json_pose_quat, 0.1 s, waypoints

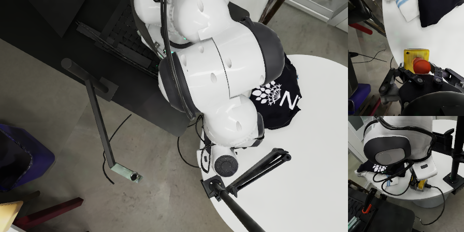R 274 341 56, -17 2 -98, 10 99 0, 78. Camera 337 159 1152, -8 -4 -100, -49 87 0
{"arm": {"position": [0.274, 0.341, 0.056], "rotation": [0.087, -0.050, -0.995, -0.006], "gripper": 0.078}}

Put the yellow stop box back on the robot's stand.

{"arm": {"position": [0.270, 0.327, 0.126], "rotation": [0.093, -0.051, -0.994, -0.001], "gripper": 0.037}}
